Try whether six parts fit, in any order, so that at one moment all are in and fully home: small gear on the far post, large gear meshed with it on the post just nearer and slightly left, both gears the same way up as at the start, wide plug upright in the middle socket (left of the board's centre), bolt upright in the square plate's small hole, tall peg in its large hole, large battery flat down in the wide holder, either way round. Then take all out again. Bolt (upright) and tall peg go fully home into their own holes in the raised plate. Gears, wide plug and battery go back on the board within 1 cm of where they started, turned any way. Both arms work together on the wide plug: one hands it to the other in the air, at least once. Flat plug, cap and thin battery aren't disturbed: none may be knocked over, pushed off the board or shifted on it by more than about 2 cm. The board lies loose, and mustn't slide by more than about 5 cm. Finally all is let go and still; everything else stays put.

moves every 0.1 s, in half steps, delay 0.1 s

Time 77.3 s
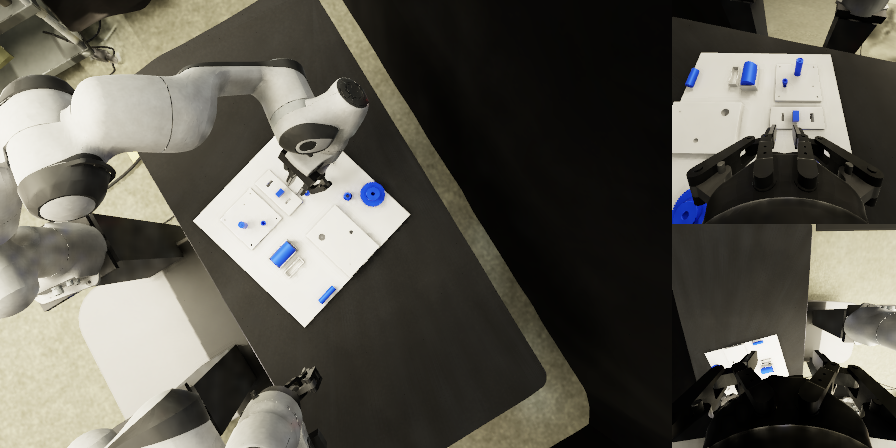C588 R474720184501600501415501447085e374635120 L473781282461583459427500569027e397666283

L481504497
L473508501497500501500
L481508504
L486504500
L488504497499500502500
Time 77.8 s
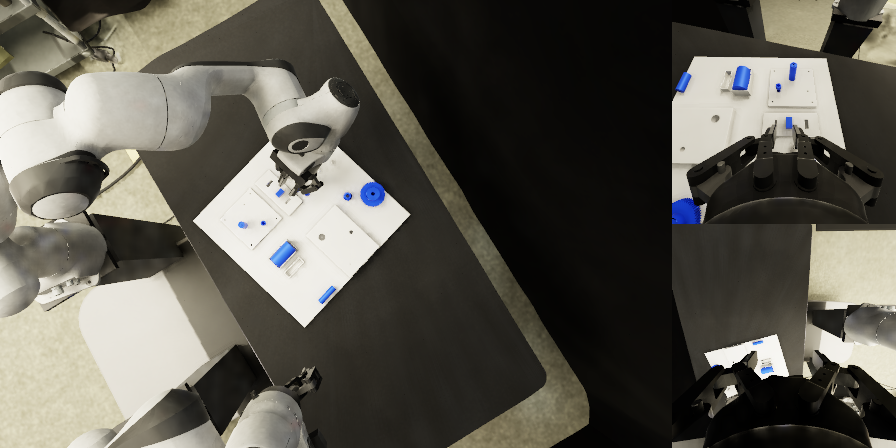C588 R474720184501600501415501447085e374635120 L468782282460582458427500569027e395665283

L487504498
L486504503
L489502502
L494500498
hold
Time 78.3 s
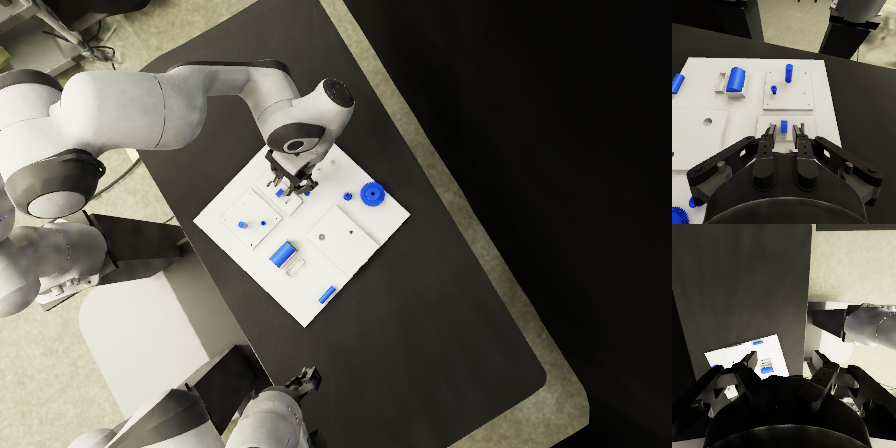C588 R474720184501600501415501447085e374635120 L465783282460581458427499569027e394664284

hold
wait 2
L502514501498502499500
L501530503
L501532503
L503522502
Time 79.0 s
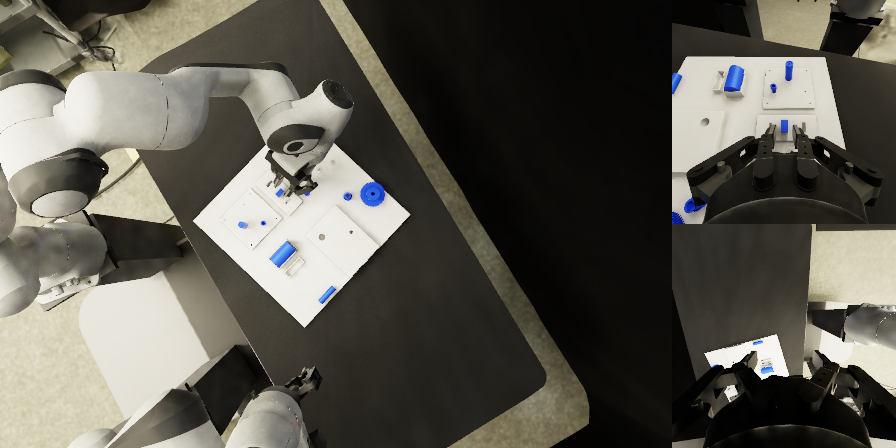C588 R474720184501600501415501447085e374635120 L465787282460581457428501569027e395665284

L503504502502502501473
L502500501502502501473
L499502502499500502476
L501502503499500502485
L499502502499500502488
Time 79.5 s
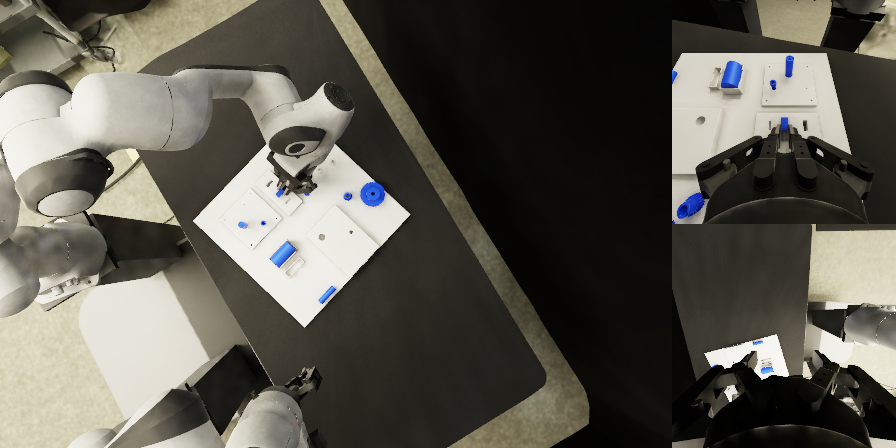C588 R474720184501600501415501447085e374635120 L465788282459581458428500570011e396666284

L499502502500500500488
L499486502500500500488
L499470502
L500460500500486500490
L501460498500470500490
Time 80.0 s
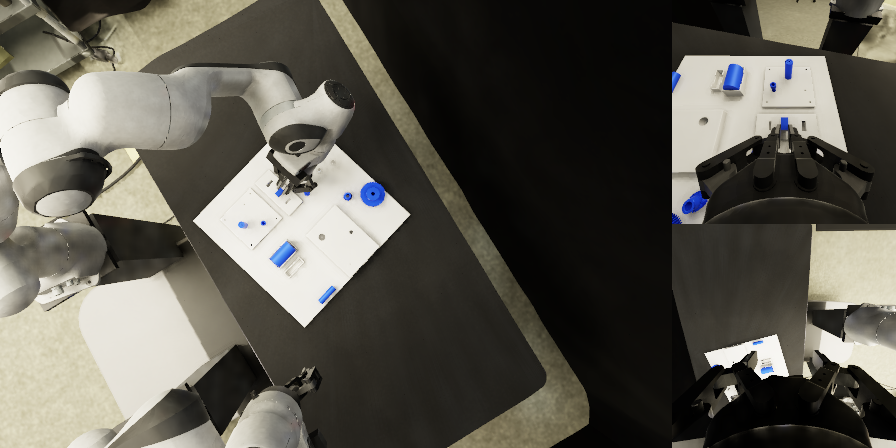C588 R474720184501600501415501447085e374635120 L466785282460581457427500568011e395665284

L501468496498462499490
L504470493498462499490
R507506514503498502460 L512468489500462500490
R516512530507496504460 L514468490500462500490
R529520551509496508460 L514476490498468499490
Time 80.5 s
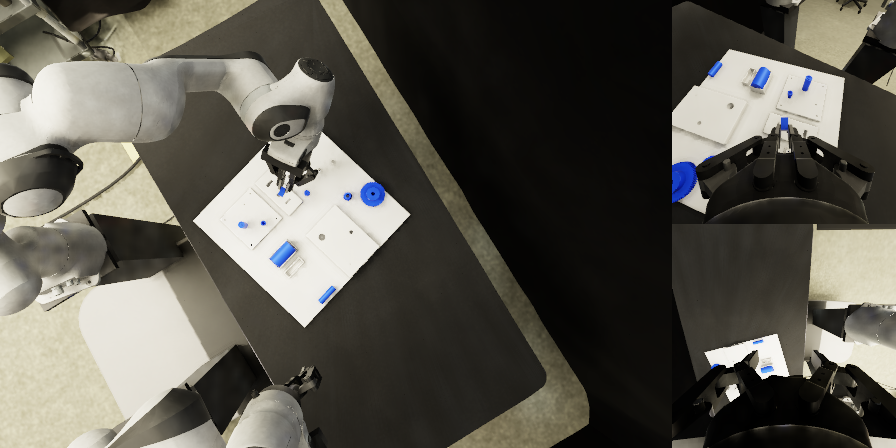C588 R475721186500600502416501446077e376635121 L468776282476581447409499540011e389657283

R535524559511494509460 L513480492498472499490
R533520558511494509469 L513484492500474500490
R531520557511494509478 L517484490500474500490
R531520557512494511488 L517486490498474499490
R535524562512494511500 L518488491498474499490
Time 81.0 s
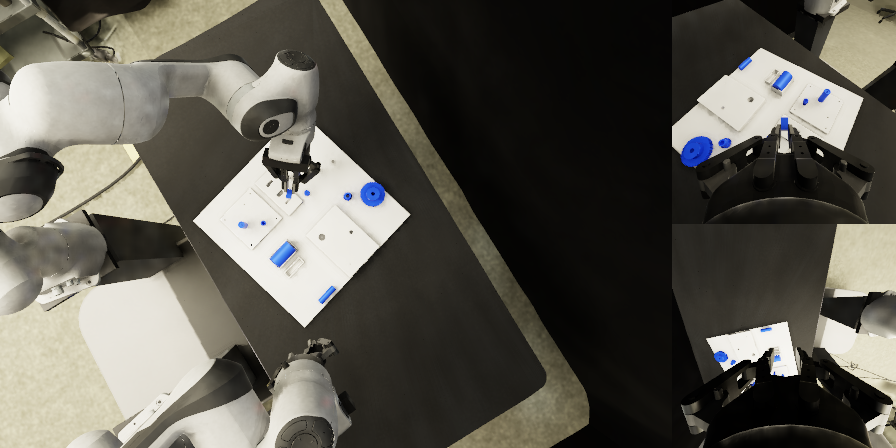C588 R483726200492599511418499442033e392629129 L472772280490581442401499516011e385652281

R536524561512494511500 L517490492498474499490
R534522561512494511500 L518490491500476500490
R534520561512494511500 L521490490500476500490
R534524561513494509500 L521494490500474500490
R535522562513494509500 L521494490499474497490
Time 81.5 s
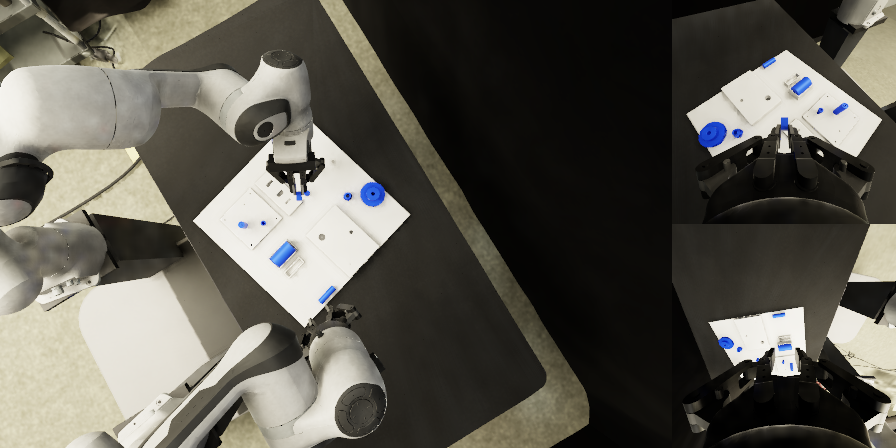C588 R491733215482596520422498438032e409628141 L477770279503581442400499493011e383650280

R534522561511494509500 L519496489499474497490
R535522562511494509500 L519496489500474500490
R535522562512492511500 L521496490500474500490
R534522561512494511500 L523496491500474500490
R535524559512494511500 L521498490498474499490
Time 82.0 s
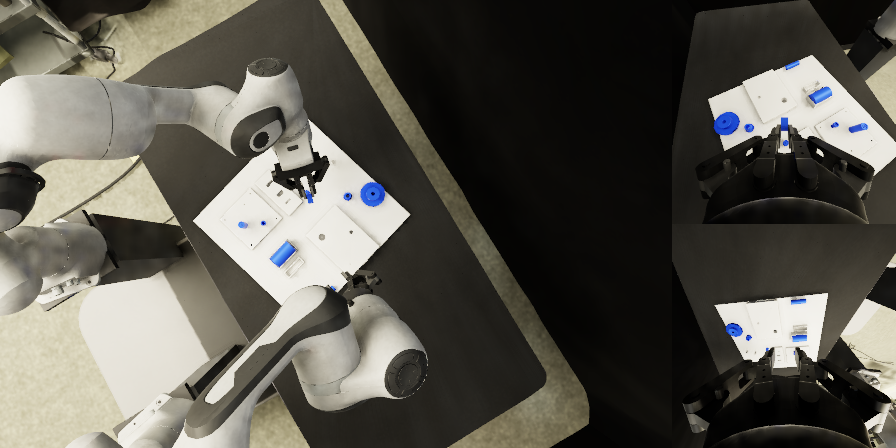C588 R499739231473592529425499433032e425632153 L483769277517581444405500470011e382648277

R531524562512494511500 L519498489498474499490
R531526562512494511500 L521498490498474499490
R529528561512492511500 L521498490500474500490
R526530561512492511500 L521498490500474500490
R522534561512494511500 L521498490501474498490
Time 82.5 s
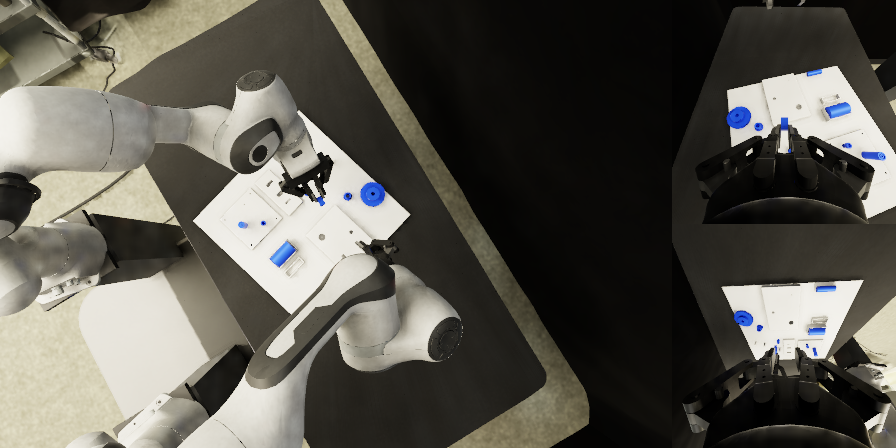C588 R507746246463585536430499429032e438640165 L488769276530581450414500448011e382646275

R516540559508498506500 L520498492500474500490
R507540551 L520498492500476500490
R503536543 L517498492500480500490
R503526536 L513498495498484499490
R500524524 L512498493498490499490
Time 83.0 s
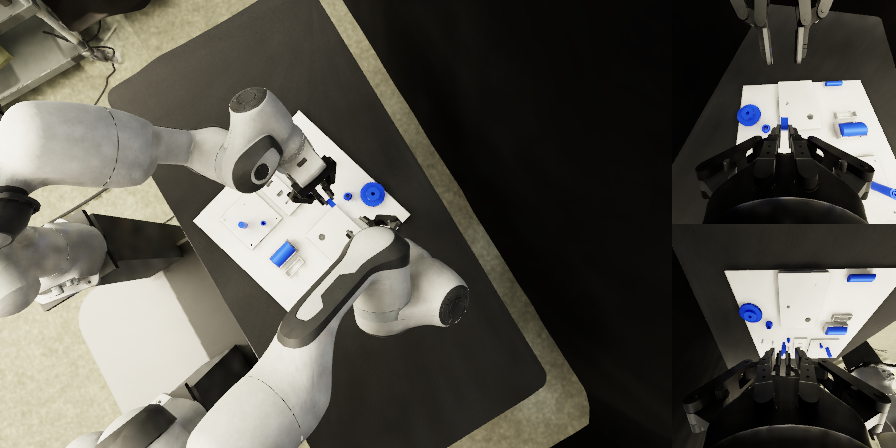C588 R509756259459582539431500428032e447649173 L493769274540581457427500432011e383646272

R496522517 L515498496
R494520513 L517498492
R495514511 L516500494500496500490
R496512509 L511500498
R497512508 L509500497
